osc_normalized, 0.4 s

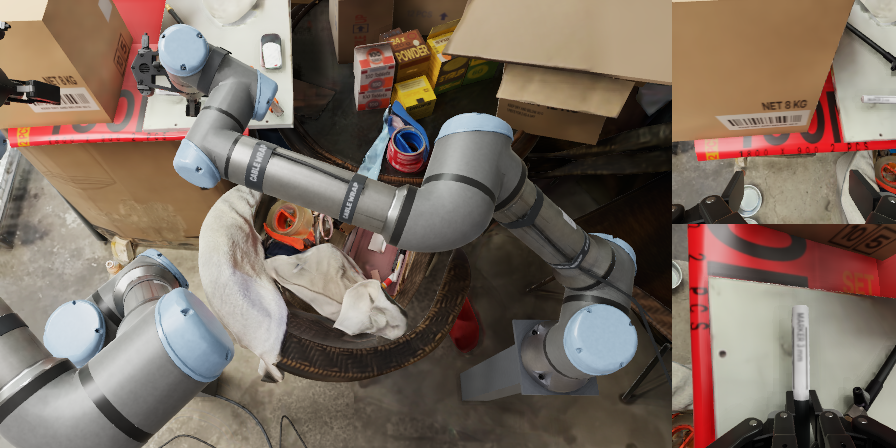R 510 310 286, 43 23 -87, 90 -3 44, 16. L 373 538 438, 48 0 -88, -1 -100 -1, 88. Camera -170 -14 1137, 40 2 -92, 1 -100 -1

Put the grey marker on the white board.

[-0.002, -0.001, -0.083, 0.000, 0.000, 0.000, 1.00, 0.000, 0.000, 0.000, 0.000, 0.000, 0.000, -1.00]
